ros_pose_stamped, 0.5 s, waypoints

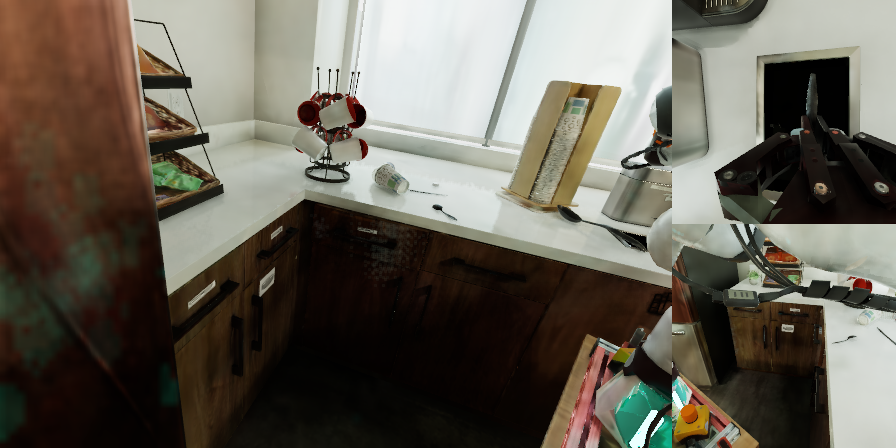R 5 -815 122, -20 -38 -90, -44 86 -27, 9. Camera 152 653 389, 61 -67 -42, -69 -71 12
pose: {position: {x: 0.0050, y: -0.8150, z: 0.1218}, orientation: {x: 0.204, y: -0.954, z: 0.170, w: 0.143}}
gripper: {position: 0.0094}

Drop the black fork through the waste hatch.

pose: {position: {x: 0.0098, y: -0.8261, z: 0.1118}, orientation: {x: 0.224, y: -0.948, z: 0.170, w: 0.148}}
gripper: {position: 0.0001}
